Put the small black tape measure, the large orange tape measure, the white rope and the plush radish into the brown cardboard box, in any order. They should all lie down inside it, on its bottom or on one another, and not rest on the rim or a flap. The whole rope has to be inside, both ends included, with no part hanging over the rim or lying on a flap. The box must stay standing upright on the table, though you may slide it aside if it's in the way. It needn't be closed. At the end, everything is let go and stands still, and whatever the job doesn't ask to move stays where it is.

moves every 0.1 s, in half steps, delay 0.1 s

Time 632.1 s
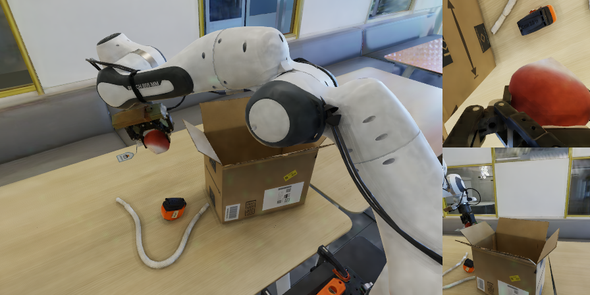C535 R447624441520598509402521494070e531549364

R554390509501558516490
R568398506498558514490
R578404507496558513490
R588412505494558513490
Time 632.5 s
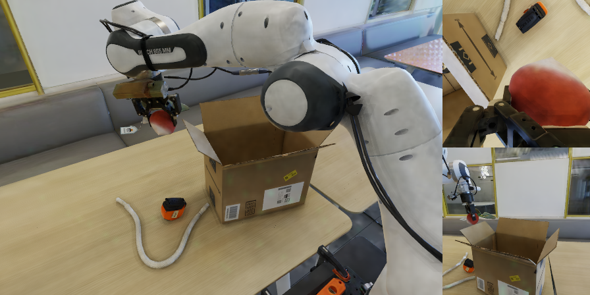C535 R453610443515599505403513518070e536542363

R594420506494558511490
R598432503492556510490
R598442501491554508490
R577458497493544505490
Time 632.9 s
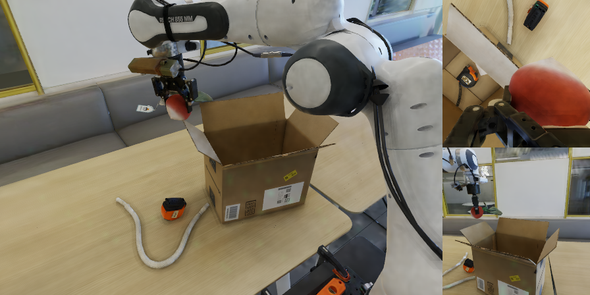C535 R468597445509600497412509546069e545533362

R577468497492542503490
R580474494492544501490
R568478496492538501490
R577482497492540501490
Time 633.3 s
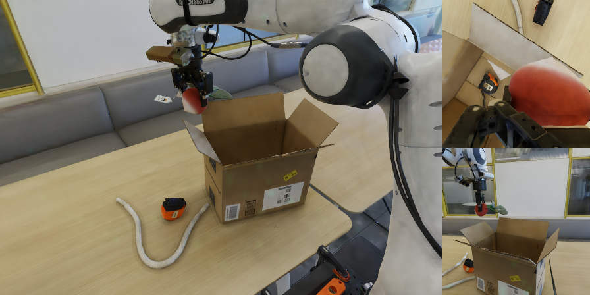C535 R479592446507599491423511563069e551528360

R583484498492544501490
R572486496492538501490
R578490495492540501490
R582494494492540501490
